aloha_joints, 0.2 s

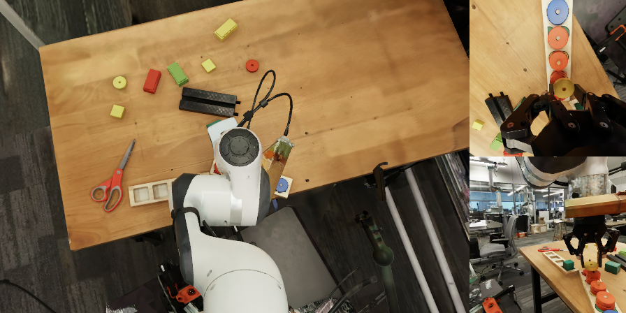R joints -24 -25 0 -165 2 147 -68, 338 -148 71, 11 -4 -99, -67 74 -11, 37. Camera 119 -40 1118, 23 -11 -97, -44 -90 0
[-0.421, -0.439, 0.003, -2.884, 0.041, 2.560, -1.187, 0.45]

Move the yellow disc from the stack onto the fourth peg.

[-0.423, -0.433, 0.001, -2.887, 0.031, 2.591, -1.203, 0.01]
